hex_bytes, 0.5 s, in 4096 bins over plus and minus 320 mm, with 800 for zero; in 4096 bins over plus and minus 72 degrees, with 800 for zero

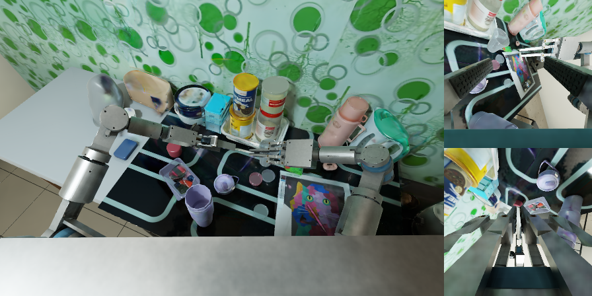R 113 637 415, -71 58 40, -15 43 -89, 6. L 18 599 408, 86 50 8, 48 -75 -45, 92. Base. Camera 1006, 0 82 57, 100 0 0

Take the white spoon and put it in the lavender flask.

800800800800800800FFF8028018007FF80380374A800800800
